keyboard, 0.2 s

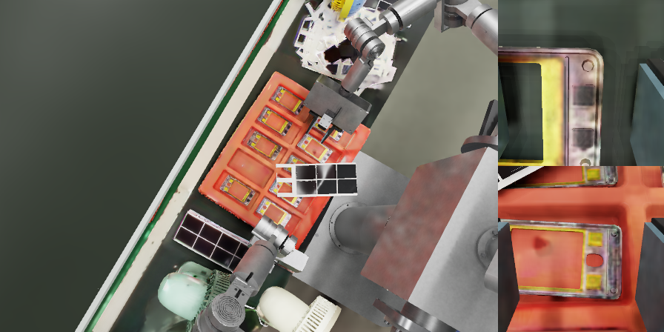R 179 1147 222, -35 77 -53, -84 0 55, 40. L 55 1247 -118, -9 98 -17, -88 -1 47, 41. Camera 1268, -1 99 11, 100 1 0

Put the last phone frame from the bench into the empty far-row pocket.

R> x1 L> f2
